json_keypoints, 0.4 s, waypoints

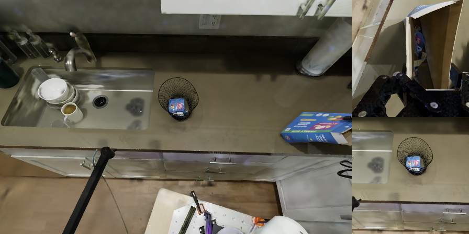R 493 -280 197, 31 43 -85, 64 57 52, 69. Camera 41 236 813, 45 14 -88, 29 -96 0
{"arm": {"points": [456.3, -331.7, 298.7, 465.1, -305.3, 173.8, 521.5, -254.9, 219.9]}}

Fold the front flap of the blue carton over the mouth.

{"arm": {"points": [478.1, -300.4, 315.0, 476.9, -287.2, 187.8, 536.6, -232.3, 223.8]}}
